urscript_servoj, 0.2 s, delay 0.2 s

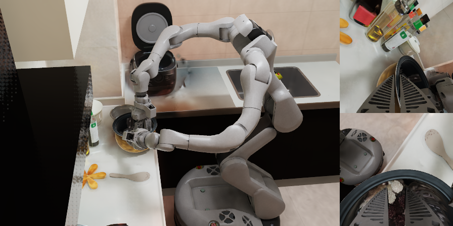R joints 33 -22 -102 -85 11 -25 64, 508 35 81, 0 17 -99, 82 57 9, 42. L joints 28 47 21 -85 -91 58 -10, 589 97 135, 41 -76 -49, -25 -62 74, 10. Camera 533 1569 1281, -9 -82 -56, -99 11 0
servoj([0.5797, -0.3822, -1.7783, -1.4879, 0.1973, -0.4435, 1.1142]) # right
rq_move(165) # right
servoj([0.4822, 0.8137, 0.3680, -1.4891, -1.5836, 1.0153, -0.1658]) # left
rq_move(234) # left

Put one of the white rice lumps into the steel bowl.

servoj([0.5556, -0.3675, -1.7834, -1.4577, 0.1855, -0.4293, 1.0940]) # right
servoj([0.4810, 0.8158, 0.3719, -1.4897, -1.5874, 1.0124, -0.1642]) # left
rq_move(245) # left
